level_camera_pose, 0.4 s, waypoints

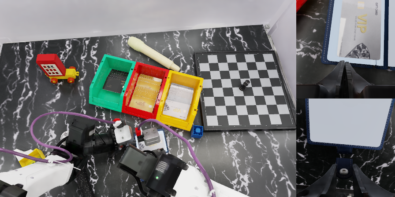R 23 694 50, -4 97 24, 96 -2 28, 20. L -56 732 168, 87 43 24, 27 -2 -96, 0. Camera 753, -1 91 41, 100 1 0
R506673263496597524596498528020 L486683292587543524527498404000

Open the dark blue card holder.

R507675262493594532597498526008 L486683292587543524527499404000
